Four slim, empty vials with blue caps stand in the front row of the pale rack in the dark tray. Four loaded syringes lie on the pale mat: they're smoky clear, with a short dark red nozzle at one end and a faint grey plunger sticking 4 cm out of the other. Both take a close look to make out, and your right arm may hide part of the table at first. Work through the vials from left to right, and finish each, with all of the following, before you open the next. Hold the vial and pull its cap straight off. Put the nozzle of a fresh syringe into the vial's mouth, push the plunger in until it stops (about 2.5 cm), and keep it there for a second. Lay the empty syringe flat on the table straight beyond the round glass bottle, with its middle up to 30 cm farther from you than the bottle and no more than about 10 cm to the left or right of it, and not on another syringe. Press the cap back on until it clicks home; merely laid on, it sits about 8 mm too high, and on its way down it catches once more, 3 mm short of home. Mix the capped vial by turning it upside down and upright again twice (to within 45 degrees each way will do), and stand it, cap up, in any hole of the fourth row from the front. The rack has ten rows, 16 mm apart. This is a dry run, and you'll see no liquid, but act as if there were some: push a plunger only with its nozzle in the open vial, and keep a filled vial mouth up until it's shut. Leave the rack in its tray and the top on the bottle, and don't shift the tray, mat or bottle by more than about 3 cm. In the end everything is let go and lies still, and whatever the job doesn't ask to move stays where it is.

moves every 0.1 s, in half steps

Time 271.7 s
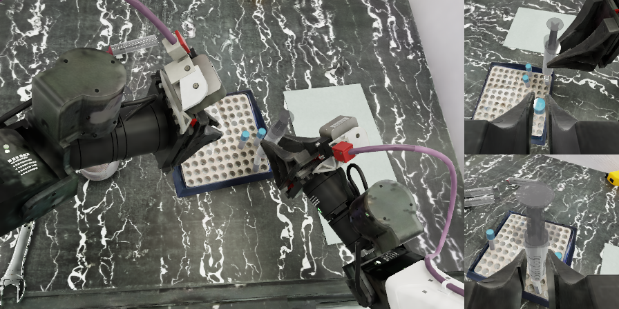C565 R535637318444503583583497556021 L513618312586529542544501410014

R498476504508502504490
R498480504506500504490
R498486502
R500492502
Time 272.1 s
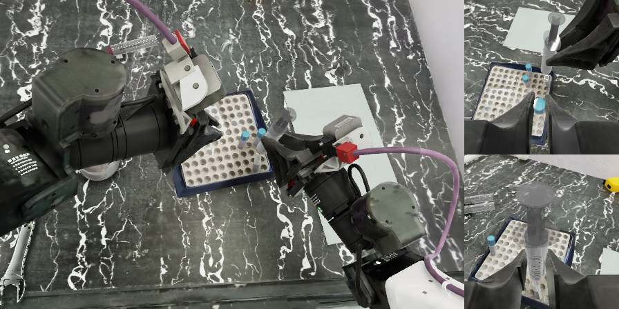C565 R535634318444499583583498556021 L513618312586529542544501410014

R500494502
hold
hold
hold
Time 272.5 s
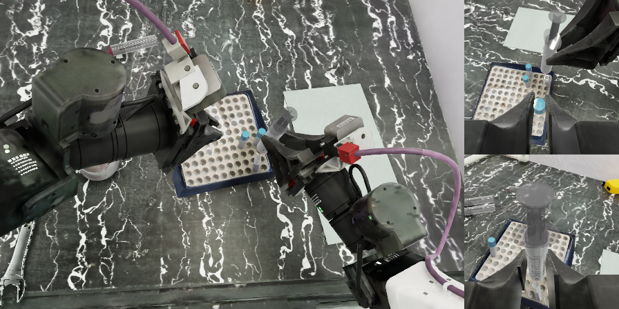C565 R535634318444499583583498556021 L513618312586529542544501410014

hold
hold
hold
hold
R500506500
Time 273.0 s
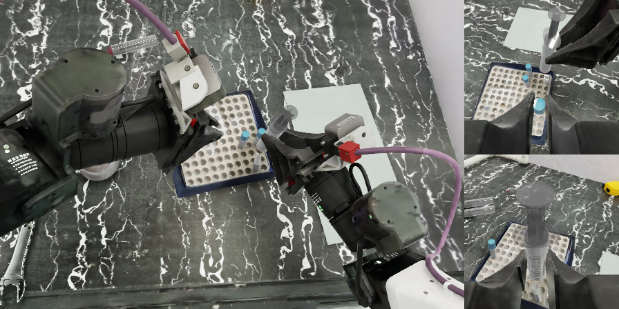C565 R534633319444498583583498556021 L513618312586529542544501410014

R500506500
R500506500
R498510496
R498512494
R498520494494500498490
R500530498492500496490
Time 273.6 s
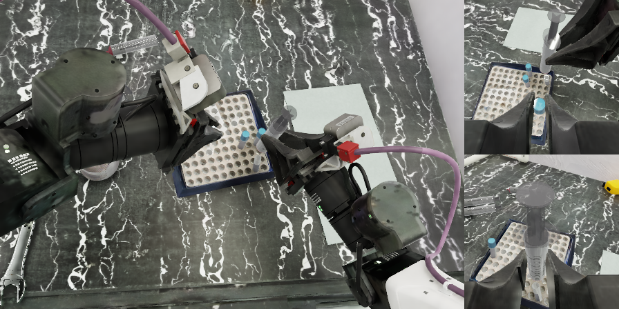C565 R534634319444499583583498556021 L513618312586529542544501410014

R500534498490500495490
R500536498490500493490
R500526496494500496490
R500518496
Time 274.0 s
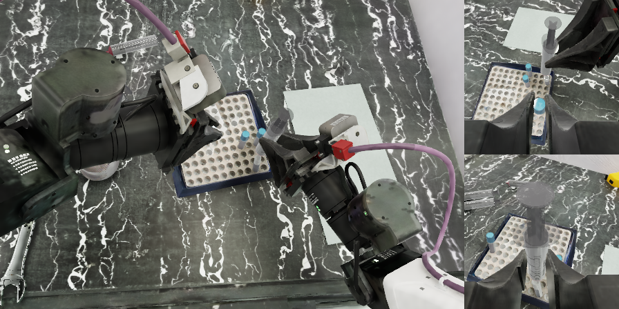C565 R534637319444502583583498556021 L513618312586529542544501410014

R500516496
R500514496
R502512496
R500510496
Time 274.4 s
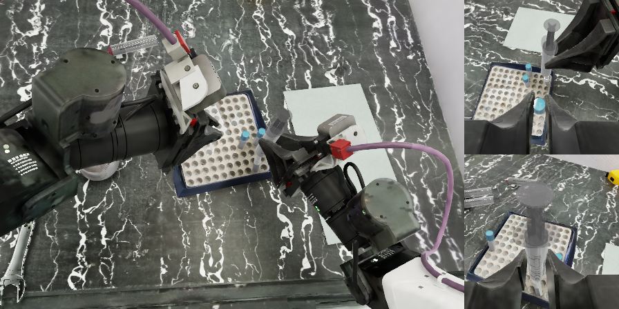C565 R534638319444503583583498556021 L513618312586529542544501410014

R500508496
R502506496
R502504496
R502504496
